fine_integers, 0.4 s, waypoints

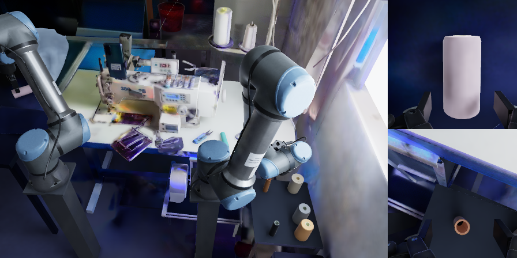R 107 -602 131, 35 13 -93, 34 -94 0, 69. L 560 720 188, -2 3 -100, -78 -62 0, 70. Camera -722 -267 1242, 70 1 -71, 4 -100 2
10706,-60249,13117,-29735,-5273,-5751,6948,55995,72034,18846,-28149,13605,447,6985

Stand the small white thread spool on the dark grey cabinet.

10707,-60248,13126,-29750,-5273,-5734,6920,55853,72114,15406,-28176,13634,473,6895
